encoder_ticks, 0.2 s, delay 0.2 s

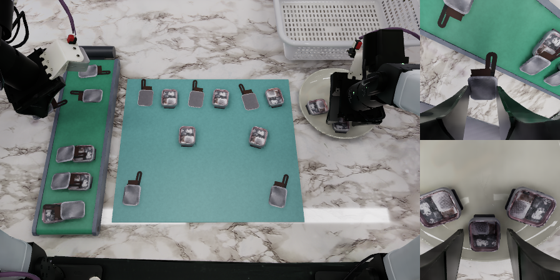R joints 0 103 62 -27 1 3, 364 -299 25, 37 -1 -93, -4 -100 -1, 55. L joints 7 102 82 -64 15 66, 335 344 107, 12 -22 -97, -85 -52 1, 34. Camera 7 3 704, 40 0 -92, 2 -100 1
2050,3224,2759,1746,2057,2077,55,2133,3209,2983,1316,2218,2797,34

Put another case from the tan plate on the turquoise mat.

2050,3224,2759,1746,2057,2077,28,2133,3208,2983,1316,2218,2797,23
